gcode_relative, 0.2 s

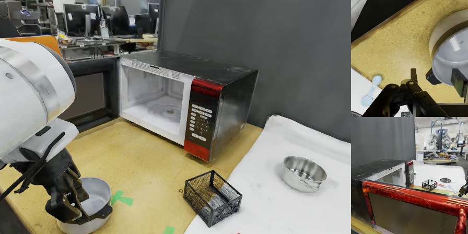R 361 -17 88, 33 -12 -94, 33 94 -1, 53. Camera 281 -361 458, 60 67 -43, 77 -64 8

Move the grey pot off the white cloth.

G91 G1 X-0.2 Y0.0 Z-8.8 A0.0 B0.0 C0.0 S52.9
